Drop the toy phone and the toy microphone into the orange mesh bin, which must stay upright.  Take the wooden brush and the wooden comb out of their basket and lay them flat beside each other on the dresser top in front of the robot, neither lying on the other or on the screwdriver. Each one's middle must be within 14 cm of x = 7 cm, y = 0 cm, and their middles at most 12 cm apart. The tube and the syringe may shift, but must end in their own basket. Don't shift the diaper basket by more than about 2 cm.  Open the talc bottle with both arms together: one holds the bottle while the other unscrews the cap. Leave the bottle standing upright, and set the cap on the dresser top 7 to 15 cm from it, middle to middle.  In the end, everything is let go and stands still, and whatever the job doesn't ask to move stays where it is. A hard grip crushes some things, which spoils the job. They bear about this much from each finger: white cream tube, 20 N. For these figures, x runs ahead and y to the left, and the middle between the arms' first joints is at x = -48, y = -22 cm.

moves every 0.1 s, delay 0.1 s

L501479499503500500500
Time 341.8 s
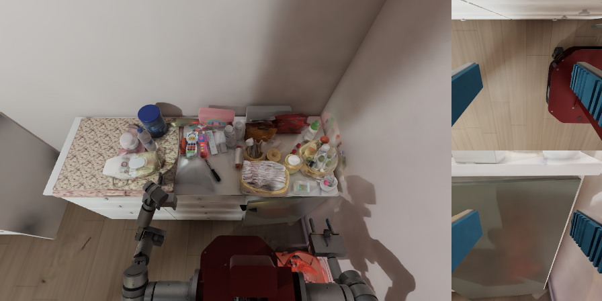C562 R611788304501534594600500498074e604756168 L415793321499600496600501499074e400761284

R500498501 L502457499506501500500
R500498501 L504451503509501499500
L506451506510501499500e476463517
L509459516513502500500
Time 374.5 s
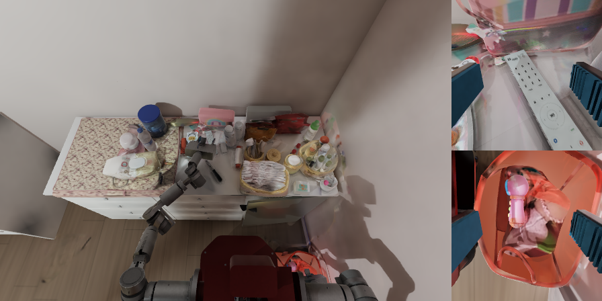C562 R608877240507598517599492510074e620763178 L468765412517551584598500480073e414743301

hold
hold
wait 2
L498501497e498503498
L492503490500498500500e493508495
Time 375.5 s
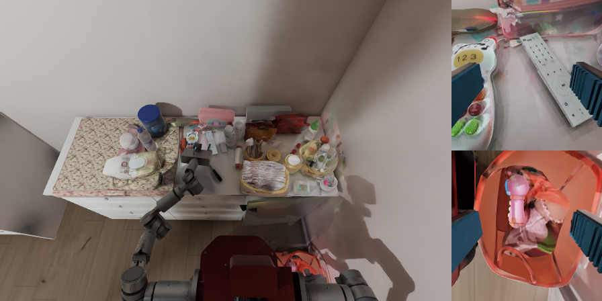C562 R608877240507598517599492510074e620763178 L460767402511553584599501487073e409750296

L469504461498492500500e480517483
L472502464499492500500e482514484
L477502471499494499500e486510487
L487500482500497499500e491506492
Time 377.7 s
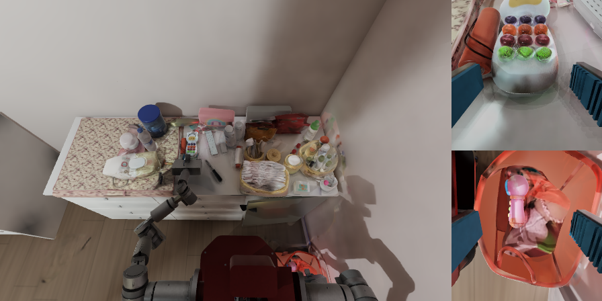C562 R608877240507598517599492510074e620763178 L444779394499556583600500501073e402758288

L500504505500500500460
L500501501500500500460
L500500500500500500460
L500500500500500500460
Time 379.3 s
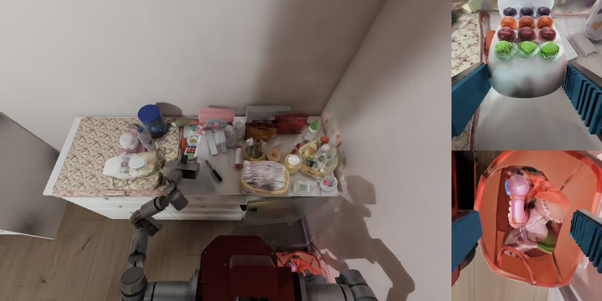C562 R608877240507598517599492510074e620763178 L449747371509567574599500487060e400742298

L507463471496505500490
L504480484498503500490
L501495497
hold
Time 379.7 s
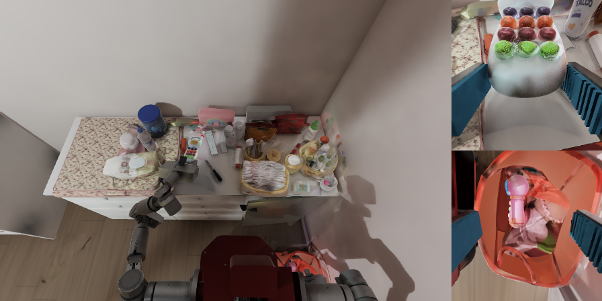C562 R608877240507598517599492510074e620763178 L451735363513569571598500481060e403733302

hold
hold
L522501495500508501490e507500502
L577502477501528504490e527498507
L632502445503549507490e549496511
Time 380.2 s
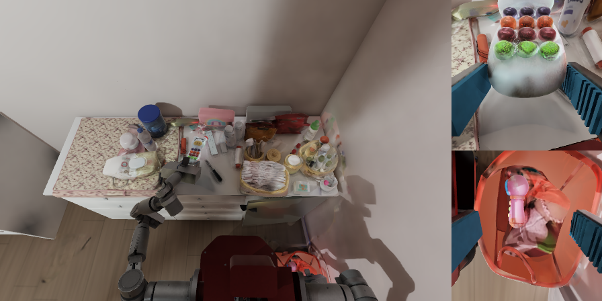C562 R608877240507598517599492510074e620763178 L460736360520570569595502470060e407733303

L657501409505562508490e564492509
L590500439504537505490e538494504
L573498429505534504490e536493501
L587498400507545505490e547490499
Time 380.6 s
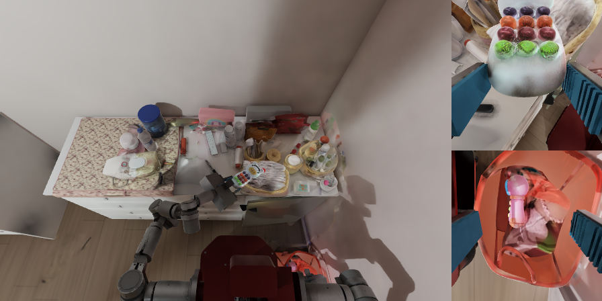C562 R608877240507598517599492510074e620763178 L510737330555570546553513416060e426730305

L560499419505535503490e535492497
L519500470502513501490e512498499
L503500495
hold
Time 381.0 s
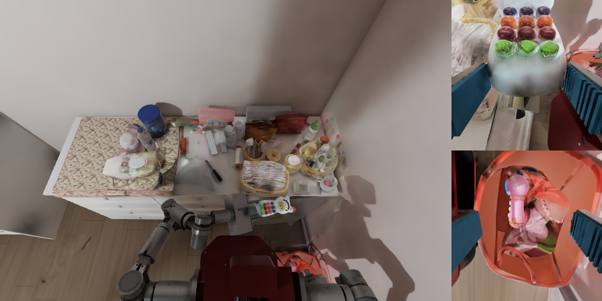C562 R608877240507598517599492510074e620763178 L529736305567570526516521404060e438728305

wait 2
R495498502501501501500e498500499
R479494510504503506500e496499498
R457487519508505513500e495498496
R438476528512507519500e493496494
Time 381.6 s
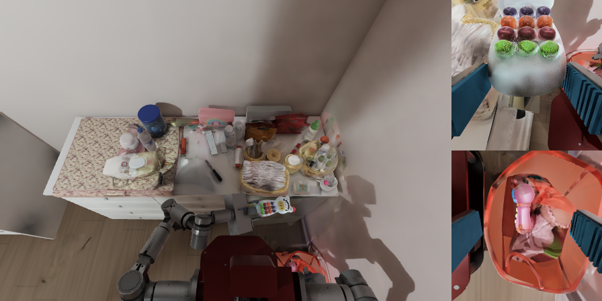C562 R602875244501598522600498507074e619763177 L529736305567570526517521404060e438728305

R424463534514509525500e490495492
R416448539515511530500e488494491
R414430543516513534500e487493491
R419412545516515537500e487492490
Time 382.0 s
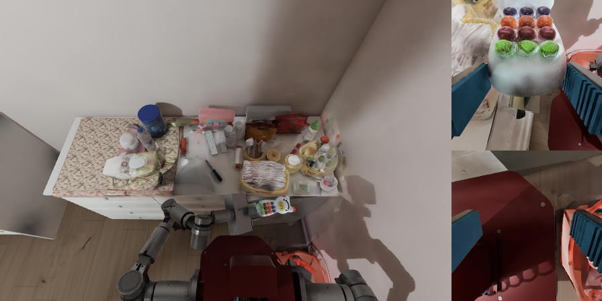C562 R569855261469583545593537495074e615761174 L529736305567570526517521404060e438728305

R429396545516516540500e486491490
R444386542515515541500e485490490
R462380537514515541500e486490490
R481378533514515540500e487490491
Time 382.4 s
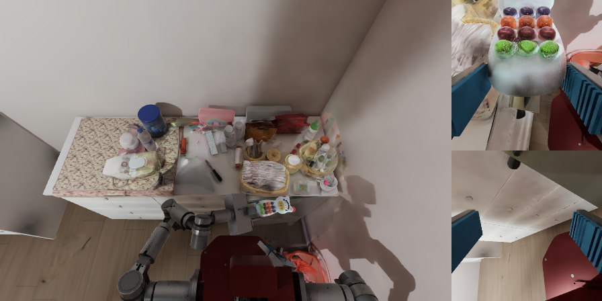C562 R541809281444540572552585493074e609757170 L529736305567570526517521404060e438728305

R498384526513513538500e489490492
R512395519512512535500e489491493
R520410512511510529500e489491494
R523429507509508524500e492493495
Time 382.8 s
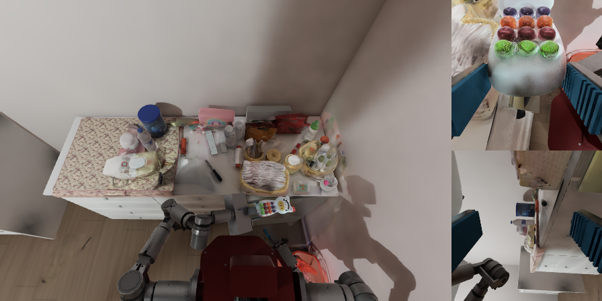C562 R541760291450493587498600507074e604753166 L529736305567570526517521404060e438728305

R520450504507506518500e494495497
R513472502504503510500e496497498
R504490500501501503500e499499499
hold
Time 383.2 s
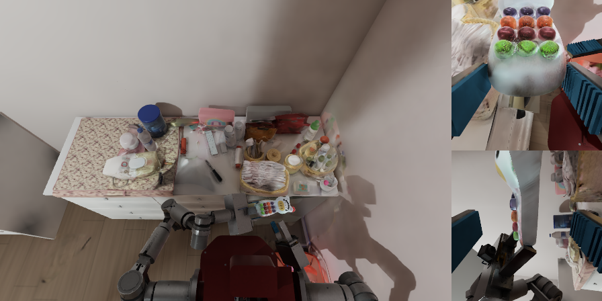C562 R548741293460476589477596516074e601751165 L529736305567570526517521404060e438728305

hold
hold
hold
R498499506
R495498511
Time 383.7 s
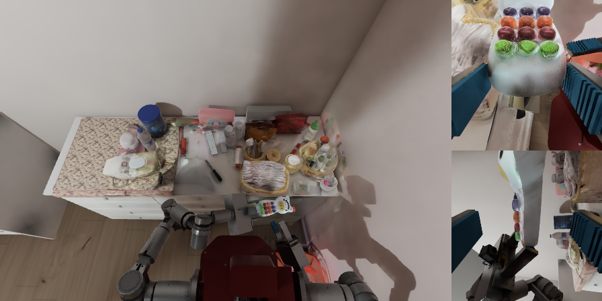C562 R548741293460476589477596516074e601751165 L529736305567570526517521404060e438728305

R495497512
R496497510
R496497509
R496497509
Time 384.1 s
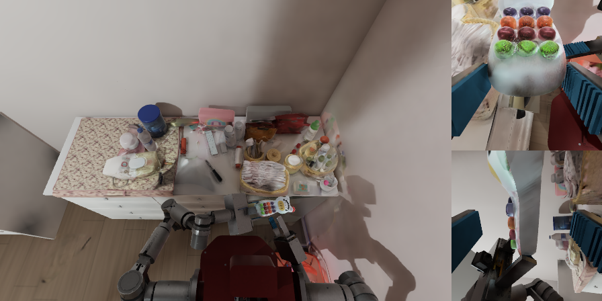C562 R546741298460476589477596515074e597755168 L529736305567570526517521404060e438728305

R496498508
R497498507
R498498506
R497498506
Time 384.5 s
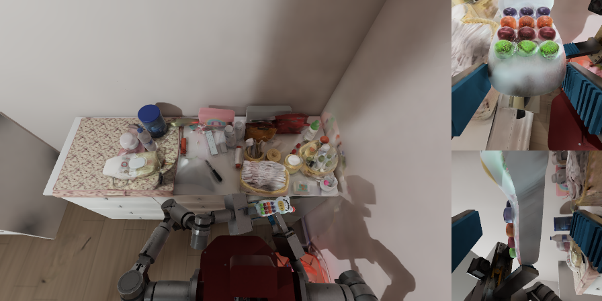C562 R545740301461476589477596516074e594758171 L529736305567570526517521404060e438728305

R498499504
R498499504
R498499504
R498499504
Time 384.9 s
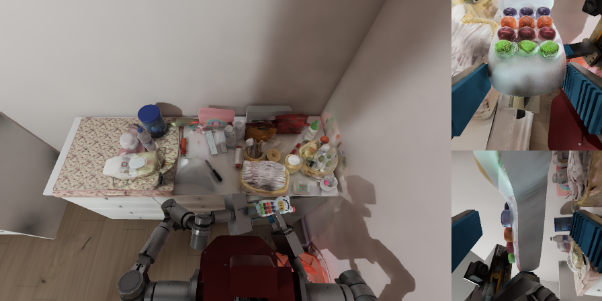C562 R544739303461476589477596516074e592760173 L529736305567570526517521404060e438728305

R498499504
R499499503
R498499503
R498499504
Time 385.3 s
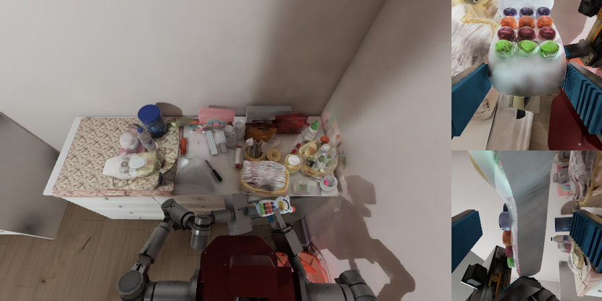C562 R543739304461476589477596516074e591761174 L529736305567570526517521404060e438728305

R499499504
R498499503
R498499503
R498499504
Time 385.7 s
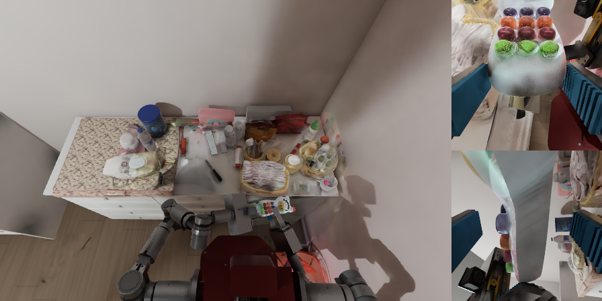C562 R542738306460476589476596516074e589763176 L529736305567570526517521404060e438728305

R498499504
R499499502
R500499500500500501460
R500500500500500501460
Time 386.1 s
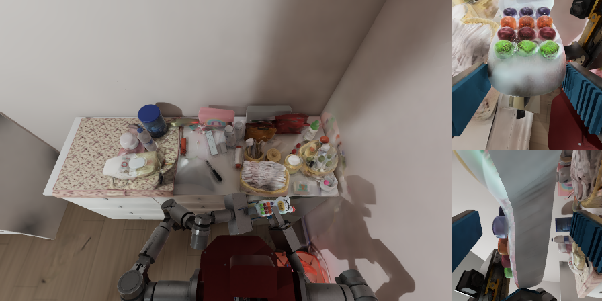C562 R541738307460476589476596516062e588764177 L529736305567570526517521404060e438728305

R500500500500500500460
R500500500500500499461
R499500500500500500462
R499500500500500500462
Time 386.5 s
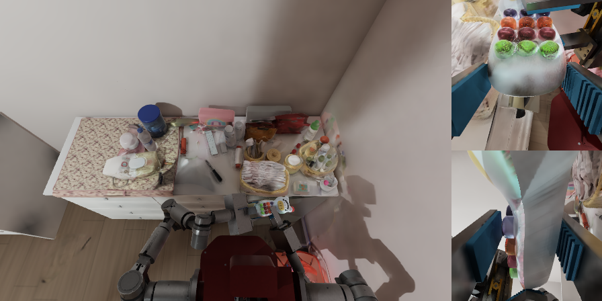C562 R542737307461475589476596516039e588764177 L529737305566570526517520404060e438728305

R500500500500500500462
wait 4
L500500500500500500514
L500500500500500500514
L500500500500500500508
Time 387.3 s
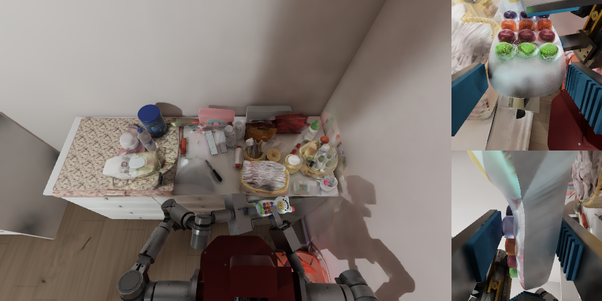C562 R541738307460476589476596516039e588764177 L529736305567570526517520404070e438728305

hold
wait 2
L493487496
L487474492
L492483495
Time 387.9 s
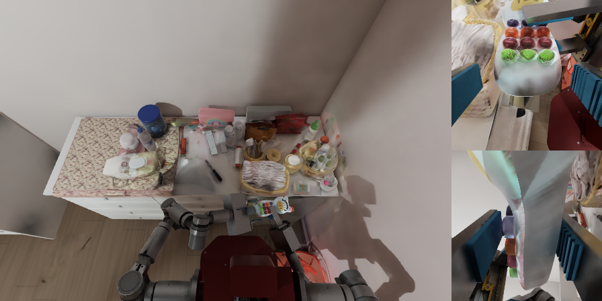C562 R541738307460476589476596515039e588764177 L527733304567570526517520404075e438726305

L498496499e505502499
Le505505498
hold
hold
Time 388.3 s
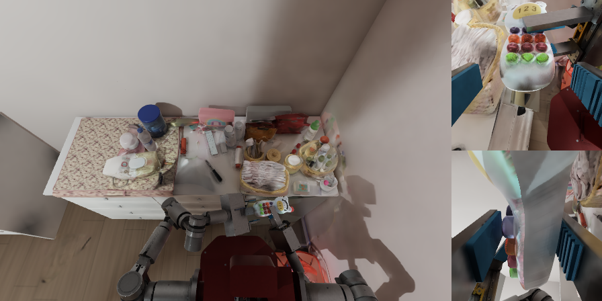C562 R541738307460476589476596515039e588764177 L526730303567570527517521404075e439724305

hold
R494514500498499496490e503501500
R481552496493495485490e510502500
R471601487486490471490e519504500
R476645473480486459490e526504500
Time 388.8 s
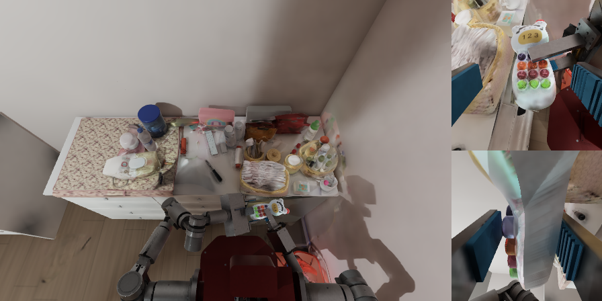C562 R535755305453490588492599506039e591764177 L526730303567570527517521404075e439724305

R500677454476483450490e532504501
R510605469486490470490e520502501
R533608458485489469490e521501501
R575659426477482450490e532501503
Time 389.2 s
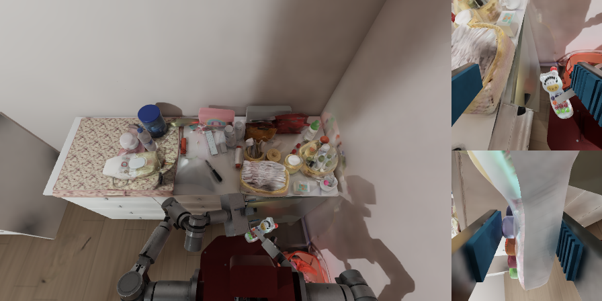C562 R536814290447545572549586483039e602765177 L526730303567570527517521404075e439724305

R558600449484489468490e522500501
R573578450485489471490e520500503
R619600423477485457490e528498504
R582558450485492473490e518498502
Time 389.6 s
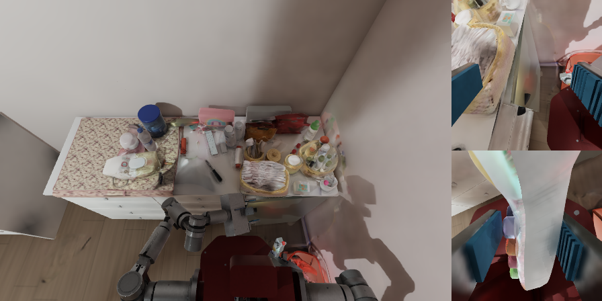C562 R570863261474587542591537480039e612766178 L526730303567570527517521404075e439724305

R571533461489493479490e514498502
R590536451485491474490e517498503
R570522464489494481490e513498502
R524505489497498494490e505499501
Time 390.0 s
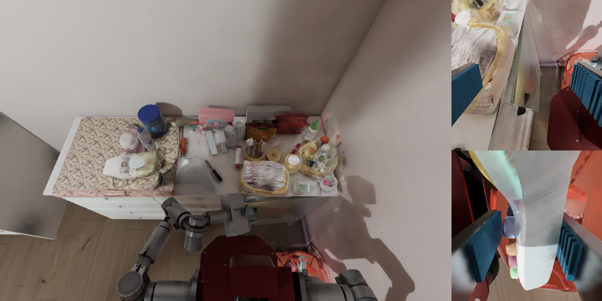C562 R606881240505598519599497488039e620765179 L526730303567570527517521404075e439724305

R504500499
hold
hold
hold
R500500500500500500536
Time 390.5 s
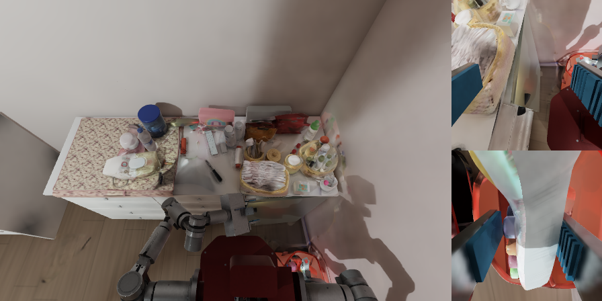C562 R609882238508598518599494489039e620764179 L526730303567570527517521404075e439724305

R500500500500500500536
R500500500500500500524
hold
hold
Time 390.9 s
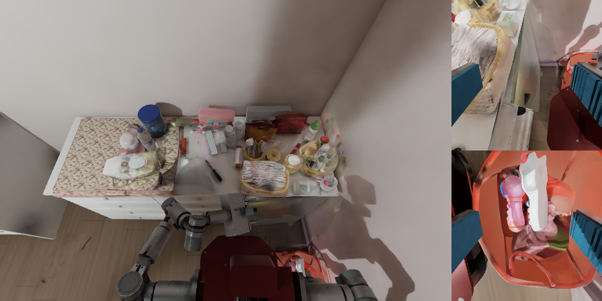C562 R609882238508598518599494489074e620764179 L526730303567570527517521404075e439724305

hold
hold
hold
hold
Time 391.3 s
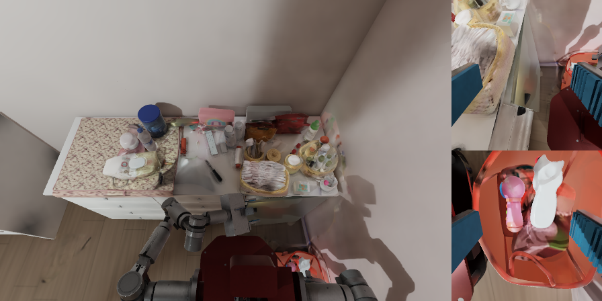C562 R609882238508598518599494489074e620765179 L526730303567570527517521404075e439724305

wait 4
R498500503500502501500e500502502
R493498514501507503500e498506506
R485495528502514506500e496512512
R476491539502519509500e494517519
R467485549502523512500e492520524
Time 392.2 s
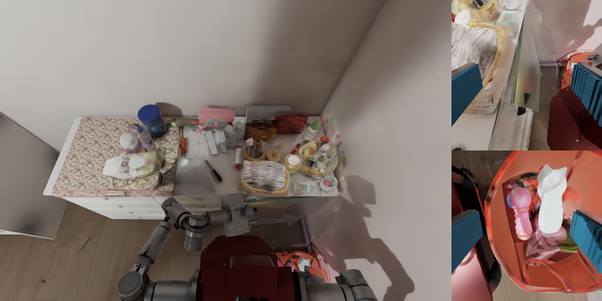C562 R605880247505598519597500474074e620768183 L526730303567570527517521404075e439724305

R457479556502526516500e491522530
R446471559500526520500e490523536
R437460559498524523500e489523541
R429449557496522525500e488521545
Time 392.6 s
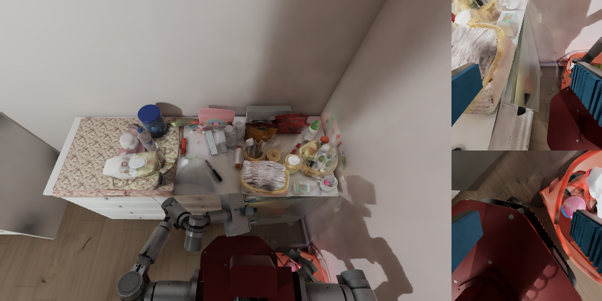C562 R584869271487597522575524439074e616777197 L526730303567570527517521404075e439724305

R424438551495518526500e487518549
R423428540493512526500e487514551
R426421527491506525500e487510553
R432417514491501522500e487505553
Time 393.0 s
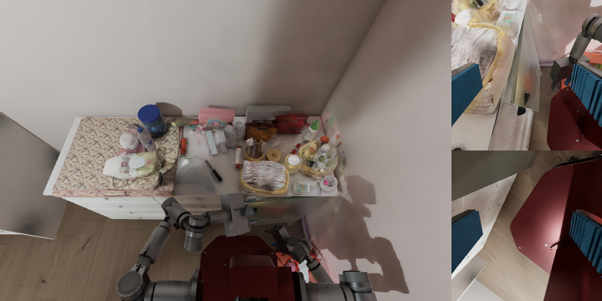C562 R552841291456588519544540420074e611785218 L526730303567570527517521404075e439724305

R442419500492496518500e488501550
R454424488493492514500e489497547
R466433480494491510500e489494544
R477445476496490506500e490492539
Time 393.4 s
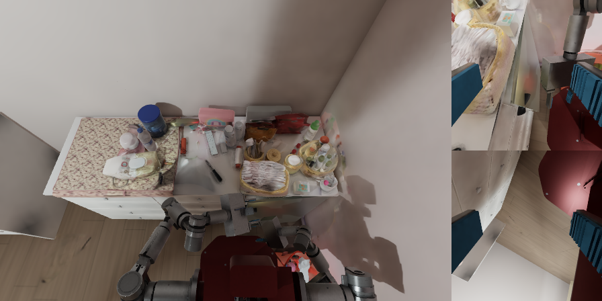C562 R529807290434575506538540417074e606785239 L526730303567570527517521404075e439724305

R486457476498490502500e491491534
R493468479499491500500e492492528
R497478485499493500500e495493520
R499489491499496500500e497496511
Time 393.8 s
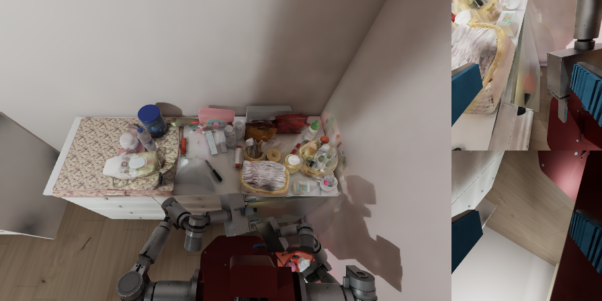C562 R523790281431572494548539421074e603782252 L526730303567570527517521404075e439724305

R500496497e499499504
hold
hold
hold
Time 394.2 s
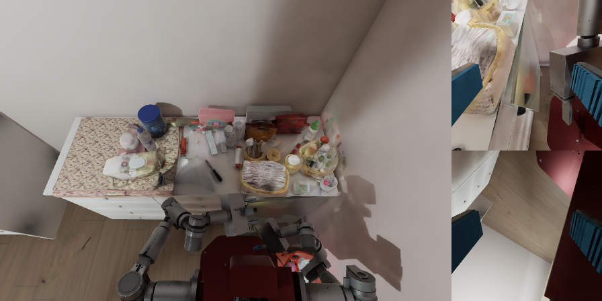C562 R523788279431572492550538422074e602781255 L526730303567570527517521404075e439724305

hold
L503499505499498498500e500502500
L511498518497493494500e499505499
L520497536495487490500e499509499
L524497555494481486500e498512498
L522499570495478484500e497516497
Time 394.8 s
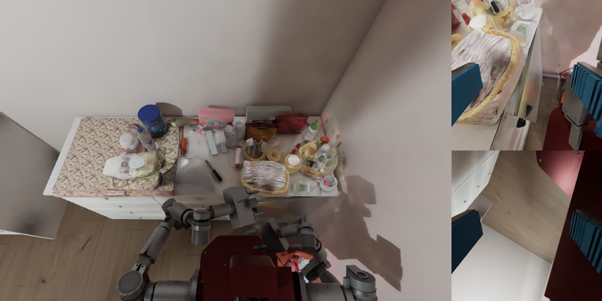C562 R523788279431572492550538422074e602781255 L533728315570563533533512406074e439727304

L515504581497477484500e497518496
L506510586500477486500e496520495
L498515585503479488500e497519495
L493520575505482491500e496519494
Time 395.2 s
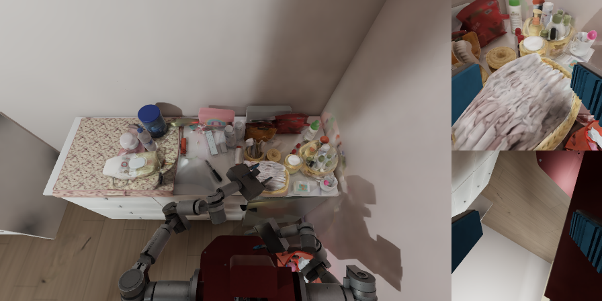C562 R523788279431572492550538422074e602781255 L538730350568548556564498423074e437735303

L489523564507486495500e497517494
L489522549507490497500e497514495
L491519533505493498500e497511496
L495511518503497500500e498506498
